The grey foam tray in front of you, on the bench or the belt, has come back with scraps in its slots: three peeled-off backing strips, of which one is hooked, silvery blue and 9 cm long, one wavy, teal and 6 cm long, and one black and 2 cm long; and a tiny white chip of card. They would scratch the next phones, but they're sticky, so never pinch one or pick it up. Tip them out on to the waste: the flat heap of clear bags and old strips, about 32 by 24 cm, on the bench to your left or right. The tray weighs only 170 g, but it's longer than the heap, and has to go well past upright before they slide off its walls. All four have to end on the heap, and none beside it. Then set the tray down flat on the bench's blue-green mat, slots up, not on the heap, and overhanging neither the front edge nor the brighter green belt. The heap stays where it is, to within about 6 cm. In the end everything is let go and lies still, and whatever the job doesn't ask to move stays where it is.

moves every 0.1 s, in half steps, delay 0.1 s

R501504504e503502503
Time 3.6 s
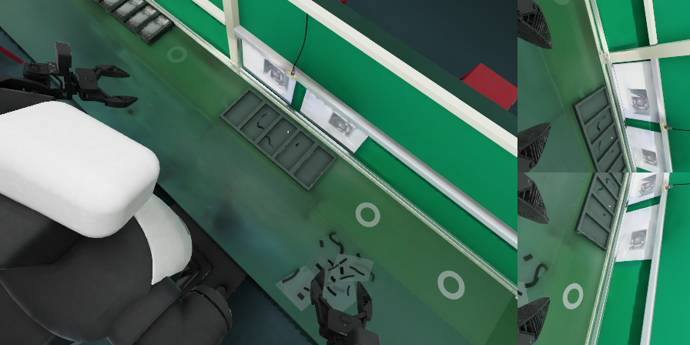C574 R559678232527555579594501467093e461661172 L400678376576556533540500408092e349662274

R505512523504496502500e510508510
R508524547510492505500e522518521
R510538573513488505500e533524532
R508546599515482505500e540528542
R504554625517476506500e551532551
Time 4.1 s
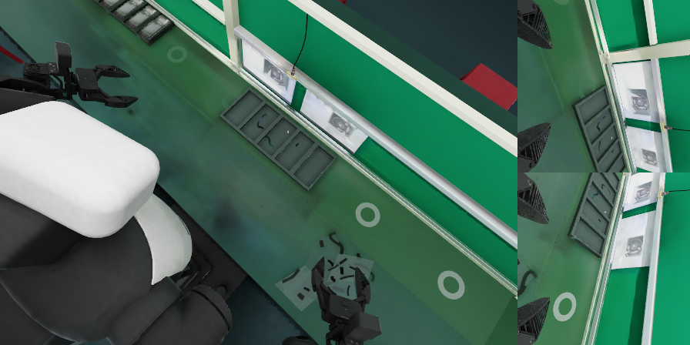C574 R560684242521551584596505473093e465664177 L400678376576556533540500408092e349662274

R495558647515472508500e559532560
R480558666514466506500e564528569
R464558681513462505500e567524575
R447556686508458503500e571518579
R430554686503454500500e572510583
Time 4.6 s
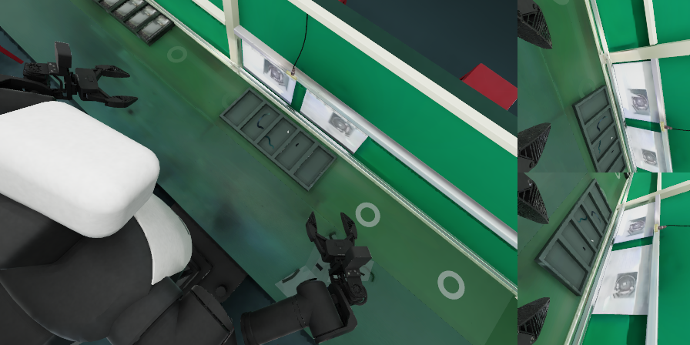C574 R555699282493541591599512502093e480671193 L400678376576556533540500408092e349662274

R417552675499450496500e572502583
R410552655495450491500e571494582
R408554630492450488500e565488576
R413556603489452485500e561482572
R424558574486456483500e556478566
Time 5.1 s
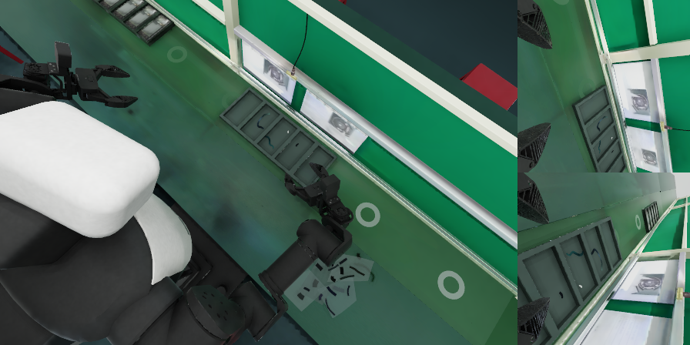C574 R533714321458546578590506544093e497670213 L400678376576556533540500408092e349662274

R437556550485460481500e549476558
R454554529485464481500e543474552
R471548513485468481500e538474544
R486540502488476484500e531478534
R493530498492482488500e522484523
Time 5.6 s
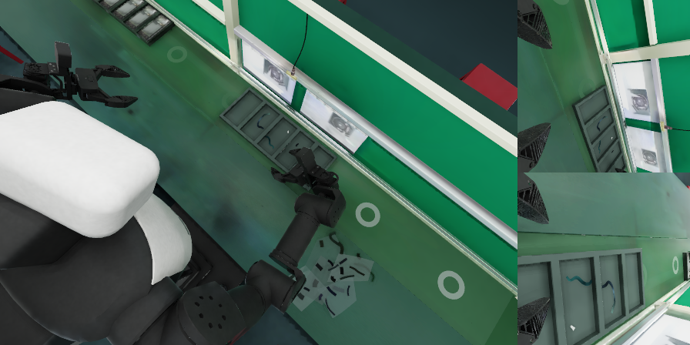C574 R520728330445563555571501570093e508665226 L400678376576556533540500408092e349662274

R497520497493490493500e512490513
R501506499e505496506
hold
hold
hold
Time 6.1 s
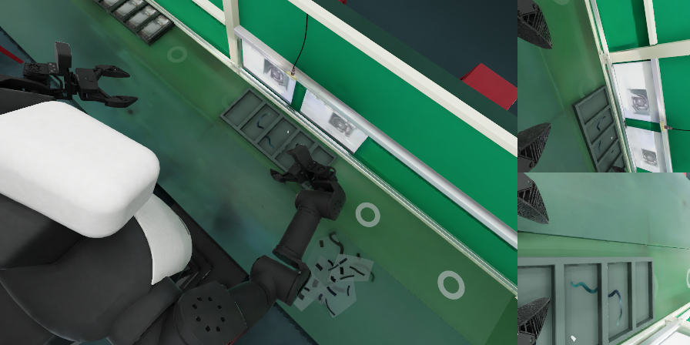C574 R519732330445567549567500575093e510663229 L400678376576556533540500408092e349662274

hold
R503504500501500499460
R503510500501500499460
R503514500500500500460
R500514503500500500462
R497518506501500501476
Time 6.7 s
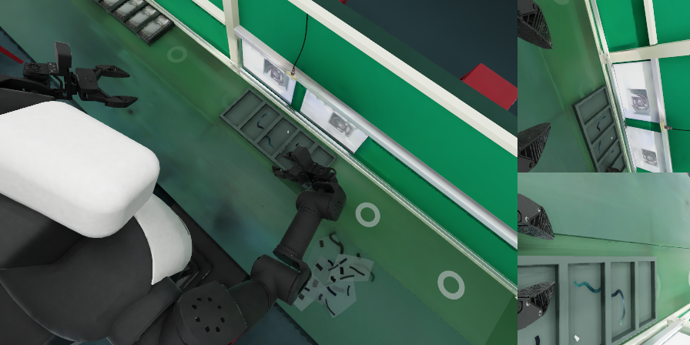C574 R520733329445567550567500575051e511662230 L400678376576556533540500408092e349662274

R497526503500500500487e512488513
R499530501499500501495e514486515
R500530497
R499522499
R496516501
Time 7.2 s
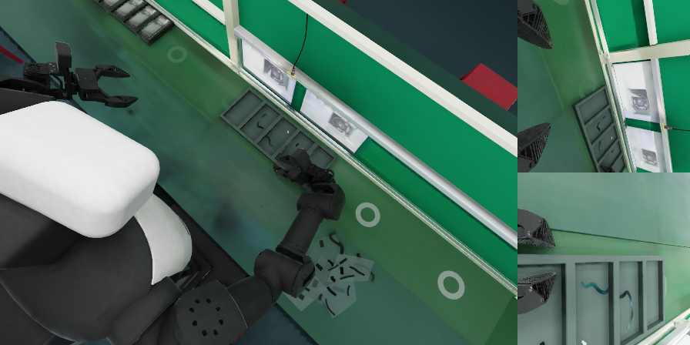C574 R520740329444567549567500575033e513660233 L400678376576556533540500408092e349662274

R497512503
R497510503
R497510500500500500468
R496510498499502499468
R492510494497500500478
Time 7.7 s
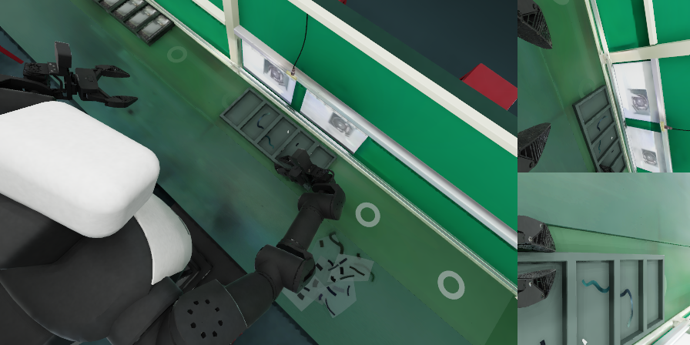C574 R520740330445566550567499575018e513658236 L400678376576556533540500408092e349662274

R493510496499500501489e504498499
R493510496499500501489
R495510494497500500489
R495498494
R493486496
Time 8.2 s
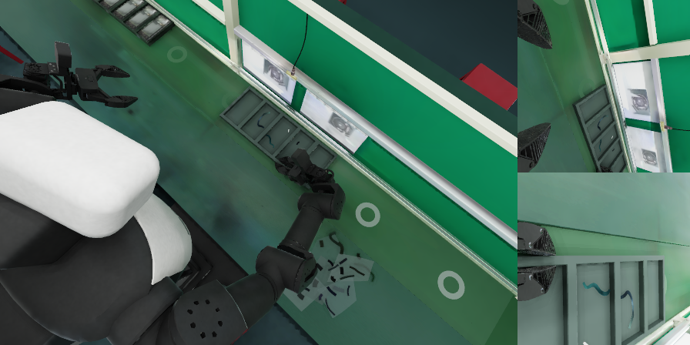C574 R520740330445566550567500574012e514658235 L400678376576556533540500408092e349662274

R496476496
R499470499
R500468503
R498468504
R498468504
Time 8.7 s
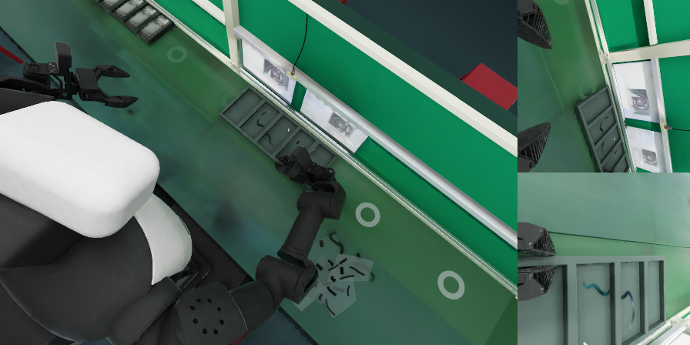C574 R520735329445567549567501574012e514660229 L400678376576556533540500408092e349662274

R498476504e510496485
R500488503e510494490
hold
R497496503
R498496504
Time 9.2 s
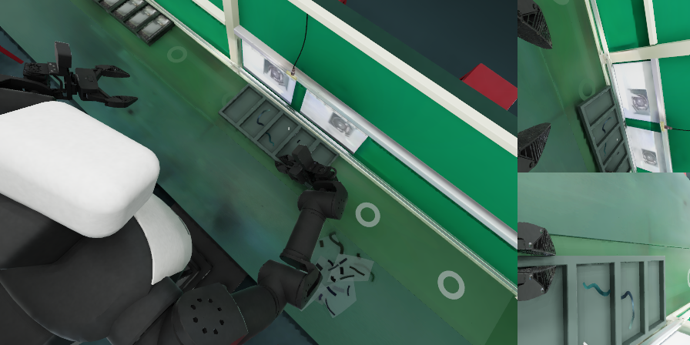C574 R520732329445567549567501574012e515660227 L400678376576556533540500408092e349662274

R498496504
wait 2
R502500493e500502492
R513502466501504501490e497508467
R528504430500510503490e493514430
R545504393497516503490e488516399
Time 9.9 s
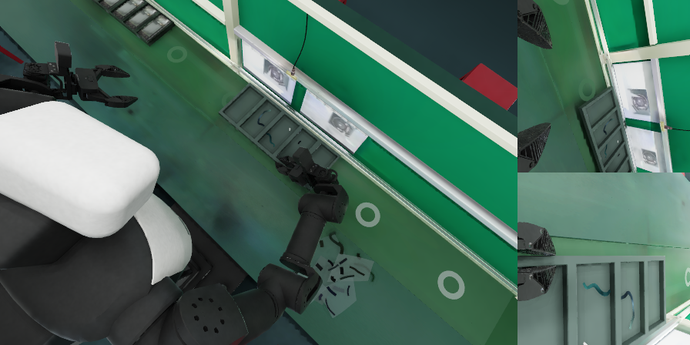C574 R521731325445566551568500573012e514661221 L400678376576556533540500408092e349662274

R553496366496518498490e483510376
R555484348495516494490e481496362
R551472338493510490490e480480358
R544458339491506484490e481464365
R532450353489502483490e485452375
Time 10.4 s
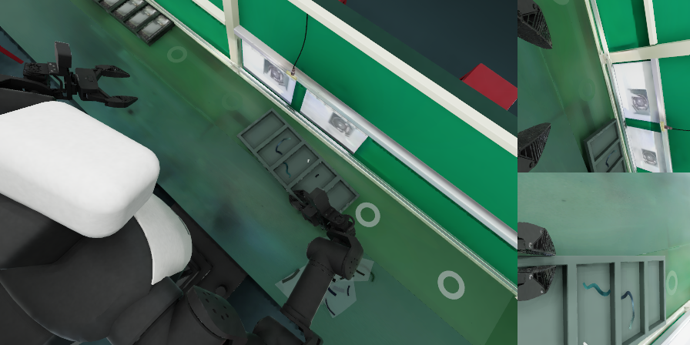C574 R534727290455571554576499565012e511659191 L400678376576556533540500408092e349662274

R516444376489494483490e490444395
R503448404488492484490e493446419
R497456432491492487490e496456443
R496474460493494493490e498472466
R498490483e500488489
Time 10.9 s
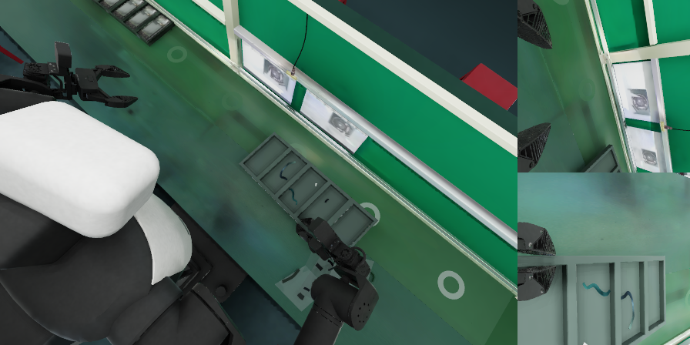C574 R537714265463581546573494568012e509648169 L400678376576556533540500408092e349662274

R500498494
hold
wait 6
R499498499501502501490e499500499
R496494498503506506490e493498493
R490490501507512510490e488496487
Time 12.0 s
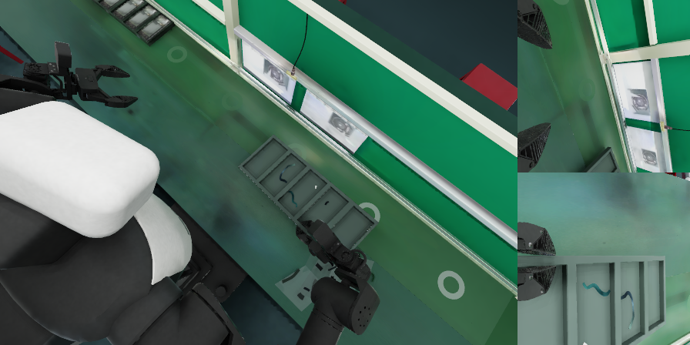C574 R536714264463581546573496568012e508647167 L400678376576556533540500408092e349662274

R486484499511518515490e481492480
R482480492511522520490e474490472
R483476488511528523490e470486468
R486472485512532524490e466480463
R487468480509534527490e462476459
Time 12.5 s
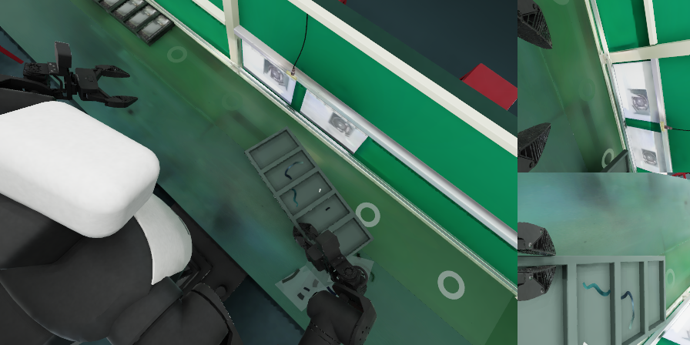C574 R533708263461569560585503552012e503644161 L400678376576556533540500408092e349662274

R490466471507538529490e460470458
R494464467507540529490e458462455
R497468459503540530490e459456456
R497466456500538530490e460450458
R496466452498538530490e462444459
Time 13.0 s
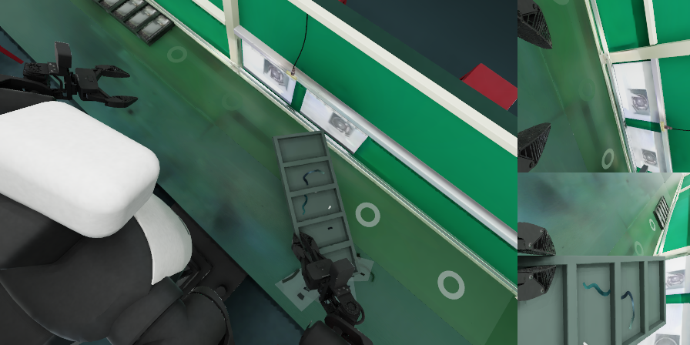C574 R532699256469555577595526520012e493634150 L400678376576556533540500408092e349662274

R495468450495536530490e463440463
R492472450493534528490e467438468
R489472453491530525490e470436471
R485474454489526524490e475434476
R483474461489524524490e479436481
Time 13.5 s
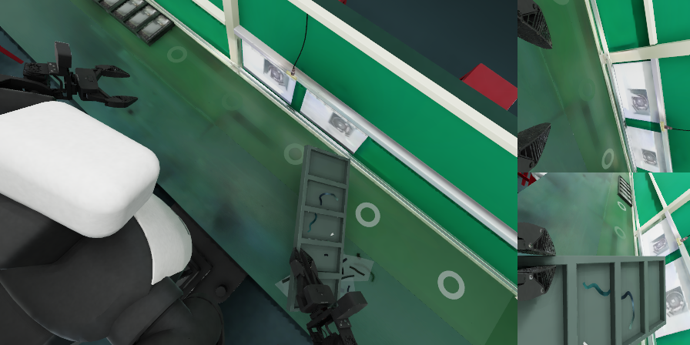C574 R530690244480552583586550489012e485620142 L400678376576556533540500408092e349662274

R480480464488520522490e484442485
R480482470489516518490e488446490
R481482474491512517490e490452493
R482486478491508514490e493462496
R488490487494506508490e494472497
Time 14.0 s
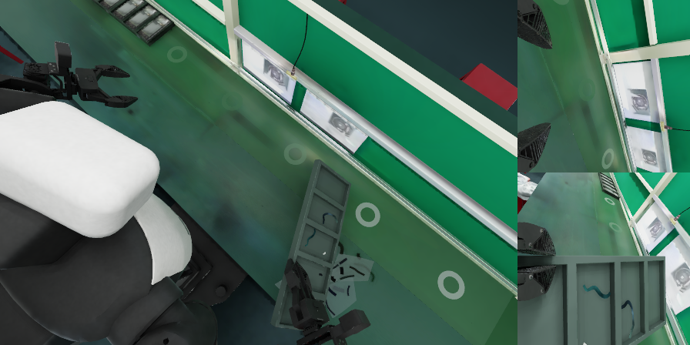C574 R526685237483556581572563471012e482606139 L400678376576556533540500408092e349662274

R490494493497504506490e494482497
R496498496e496492498
hold
hold
hold
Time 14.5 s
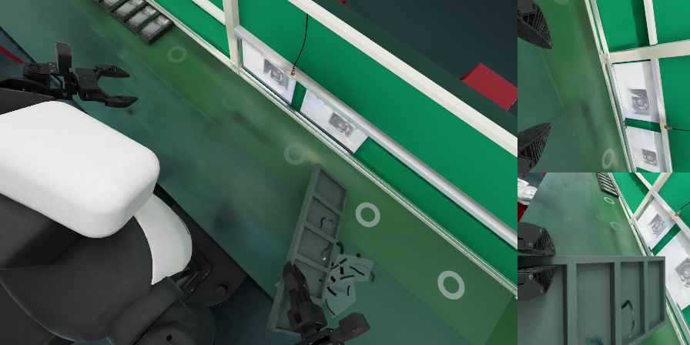C574 R525684235483558580569565468012e482603138 L400678376576556533540500408092e349662274

hold
hold
hold
R503500497e496502498
R510502490501506504490e494508500
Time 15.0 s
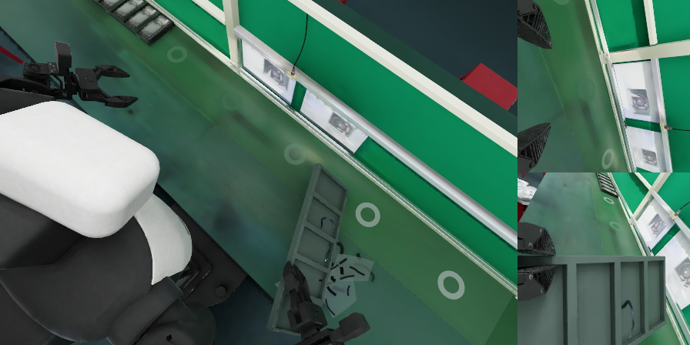C574 R525684235483558580569565468012e481604138 L400678376576556533540500408092e349662274

R522504480505512509490e490518501
R529508470508516514490e489528502
R538510462512522519490e489538502
R544506459516526523490e488546505
R545506455520530528490e488554508
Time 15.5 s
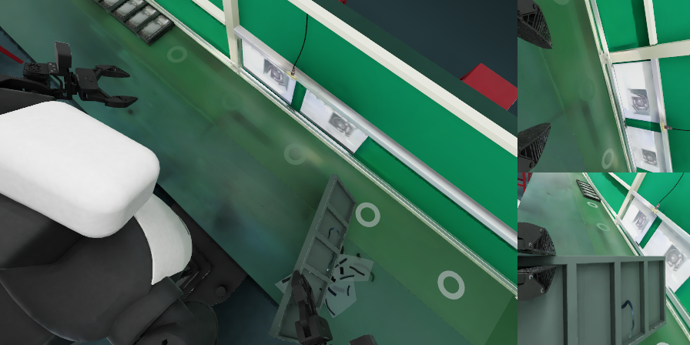C574 R531686228487550586556575464012e479610139 L400678376576556533540500408092e349662274

R545504455529534531490e488560511
R544504453534536534490e490566515
R543504455538536535490e492570521
R544500459544538536490e495574527
R542498460548540537490e497576532
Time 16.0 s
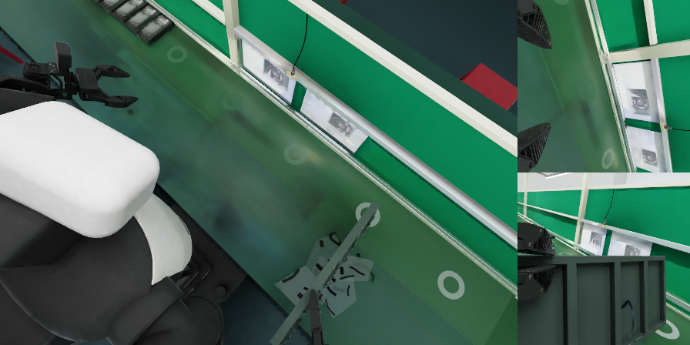C574 R542686215504522598520595478012e476625143 L400678376576556533540500408092e349662274

R541500459554540537490e502576537
R541502459557540535490e506574541
R540506460558540533490e508572547
R537510460560540532490e511568550
R535518462558538530490e515564551
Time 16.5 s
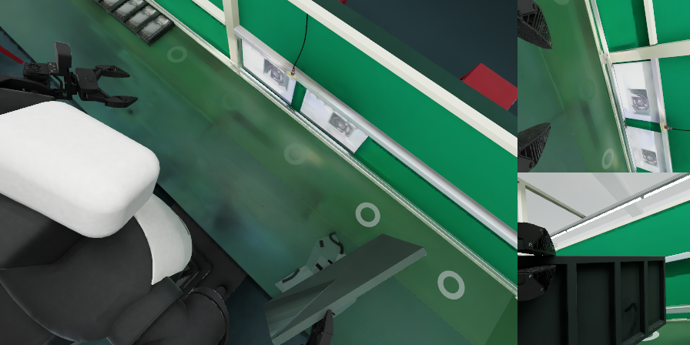C574 R552685203539479590488596527012e477643153 L400678376576556533540500408092e349662274

R531524463554536529490e518558554
R527528467549534526490e518550552
R522530468546530523490e519544550
R515532472540526520490e521538549
R513530479533524518490e517530542
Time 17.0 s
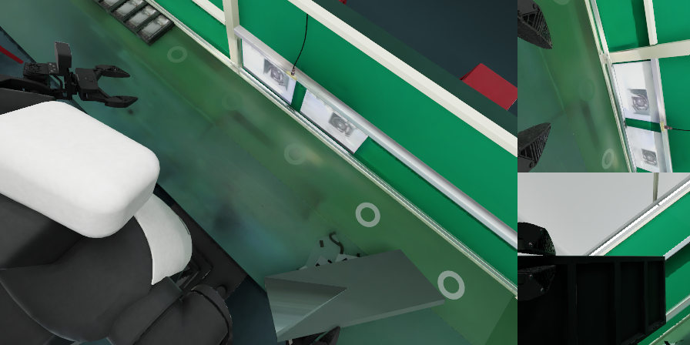C574 R558692193570458557484569571012e481656165 L400678376576556533540500408092e349662274

R509528483526518514490e513522534
R505522490518512511490e513516526
R507510499511508506490e505508514
R500506500506504503490e503504506
R500504503
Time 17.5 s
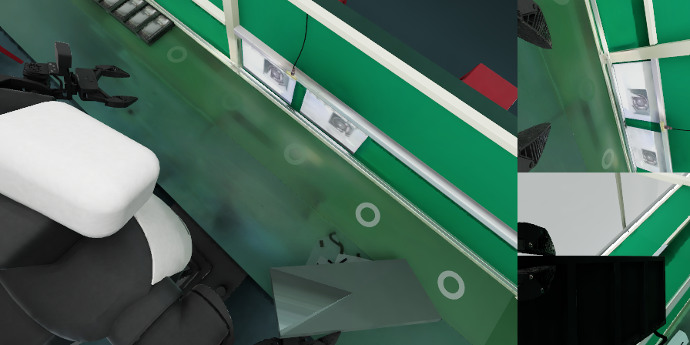C574 R560696189581456539488554584012e483661171 L400678376576556533540500408092e349662274

hold
hold
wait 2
R503496506499496499490e506498500
R503490521497492494490e509498497
R509478539495486488490e510496496
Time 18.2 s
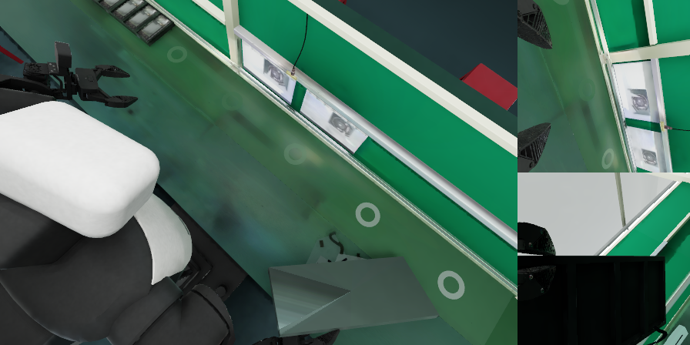C574 R560697190580456541487554583012e484661172 L400678376576556533540500408092e349662274

R508470561492476486490e513494493
R506460577489470480490e516492493
R498452595487464474490e520490492
R489448606483458470490e522488491
R478446614480454464490e526486490
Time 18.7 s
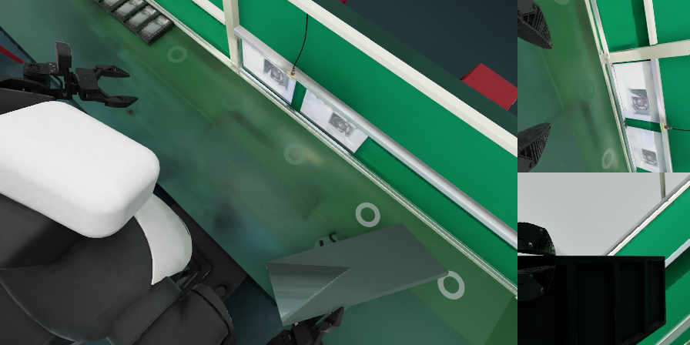C574 R560688210558450564478565572012e488659170 L400678376576556533540500408092e349662274

R465444615480452458490e529484490
R448446617479448454490e531482490
R432452612478448450490e531480490
R420456605479446445490e533478488
R407466594481444441490e534476490
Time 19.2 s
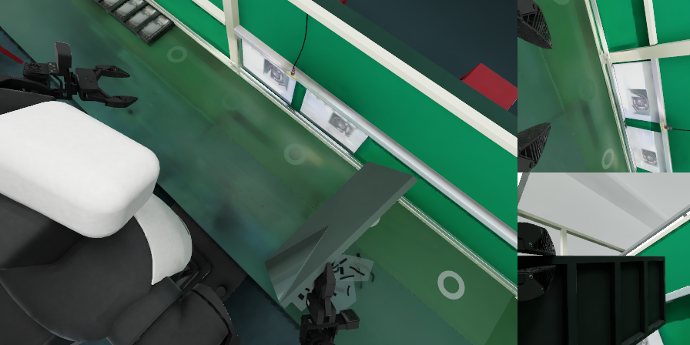C574 R548675239502454589482587546012e495654167 L400678376576556533540500408092e349662274

R399474583482446437490e536476491
R396480567485446434490e533474491
R392490551488446434490e534474493
R395496540492446433490e534472493
R400500528498448433490e533472494
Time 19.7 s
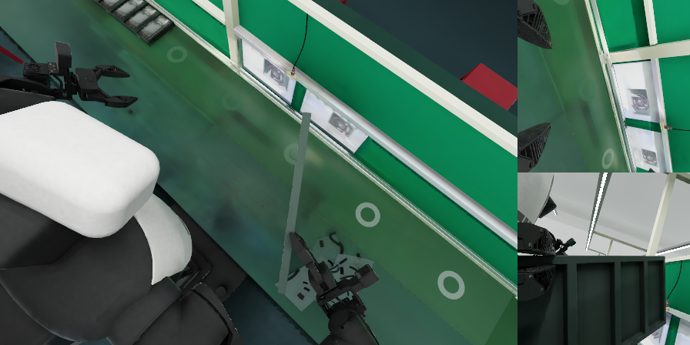C574 R522671257440486579519593531012e504647165 L400678376576556533540500408092e349662274

R405502518502450435490e530472494
R409504508504452439490e528472495
R419504501506452442490e527472497
R425504496509454445490e526472498
R432502495513458450490e523474498
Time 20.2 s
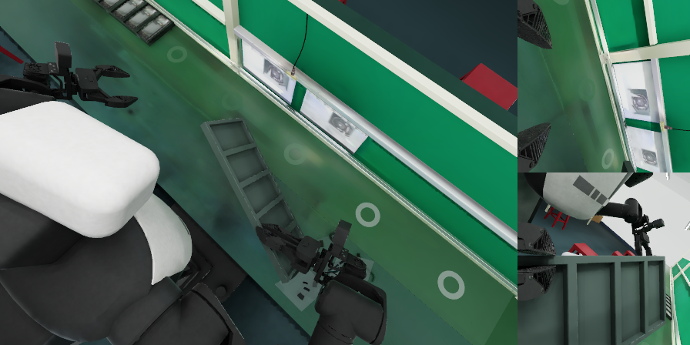C574 R499673260416529546551571549012e512640164 L400678376576556533540500408092e349662274

R438500492514460457490e520476498
R445500491514464462490e518478499
R452498493514468465490e516480499
R459496491512474472490e513484499
R466496493511478479490e510488499
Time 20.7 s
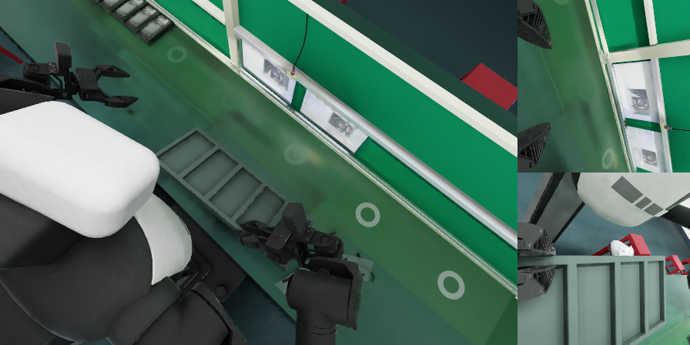C574 R485673258421556524553543573012e517635163 L400678376576556533540500408092e349662274

R476498495508484485490e508490500
R486498497506490492490e504494499
R494498500e500498500
hold
hold
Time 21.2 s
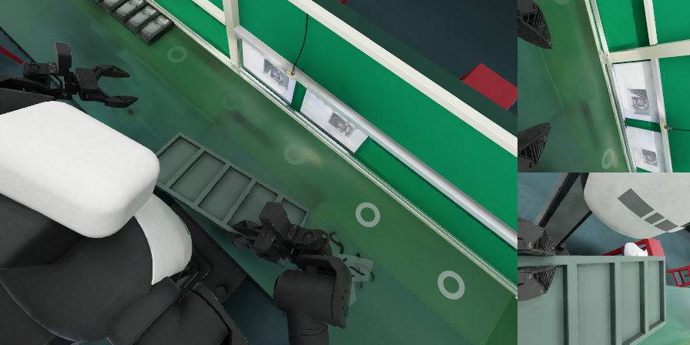C574 R481673257424562519548534581012e518633164 L400678376576556533540500408092e349662274

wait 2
R503508506500504500490e497506500
R508528523503510500490e489518502
R511556541507516499490e479536506
R509582557509520497490e468552513
R501604565507522496490e460562521
R485622572507522496490e451570527
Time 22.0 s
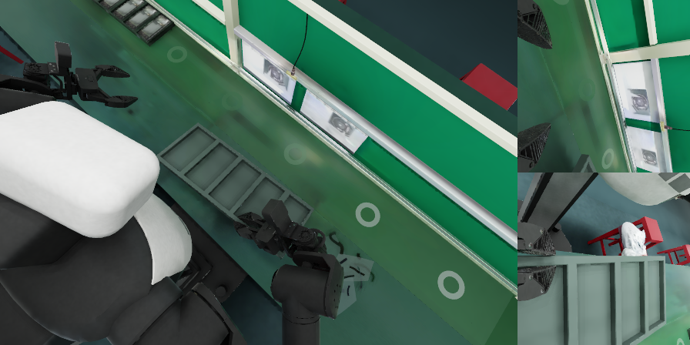C574 R484687267430564532560528575012e513641165 L400678376576556533540500408092e349662274

R462632574509518495490e444572533
R437634573507512493490e441572539
R411626572509506492490e438568544
R390610570510500490490e437560547
R378588562512494489490e440550547
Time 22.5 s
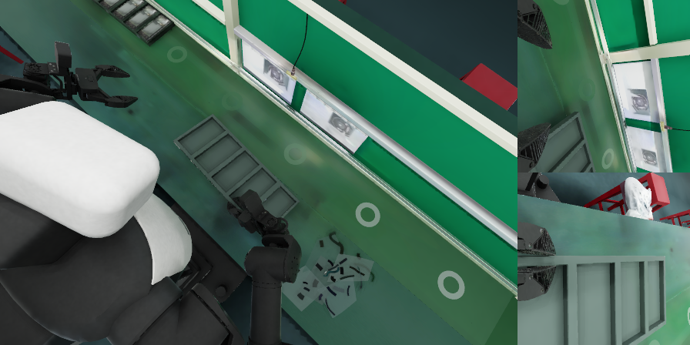C574 R473720287442567546572515568012e499658175 L400678376576556533540500408092e349662274

R376564558515492489490e446542545
R385542550513490491490e455532539
R408526536510490493490e468524533
R441510525509494497490e481514521
R477504511e491506508
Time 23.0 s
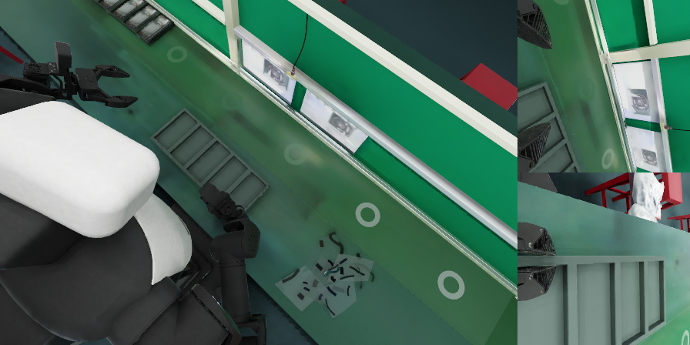C574 R447734299445567550568501573012e487667184 L400678376576556533540500408092e349662274

R494500503
hold
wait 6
R500504500
R500508500
R500510500
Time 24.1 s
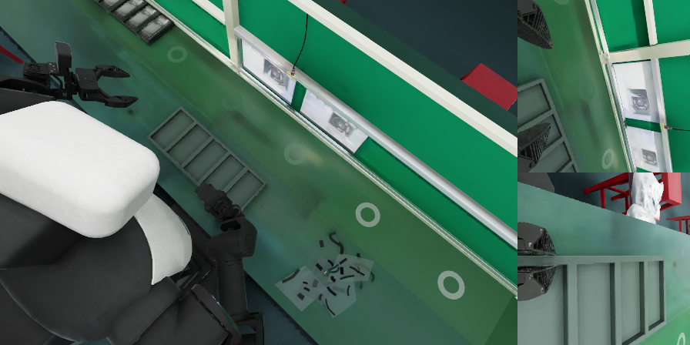C574 R445734300445566551567499574012e486667185 L400678376576556533540500408092e349662274

R500508500
R500508500
R500510500
R500508500
R500508500
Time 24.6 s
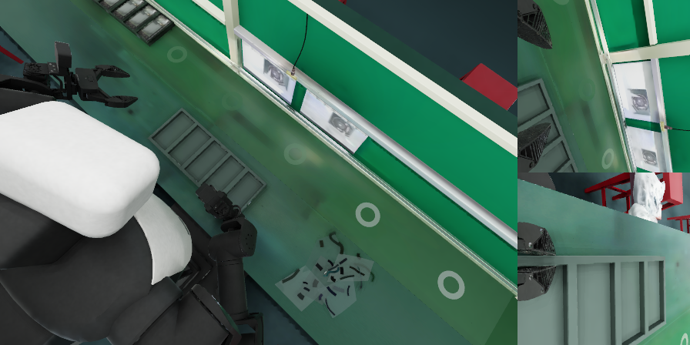C574 R445737300445567551568500574012e486668185 L400678376576556533540500408092e349662274

R500508500
R500508500
R499508501
R499506501
R500504500
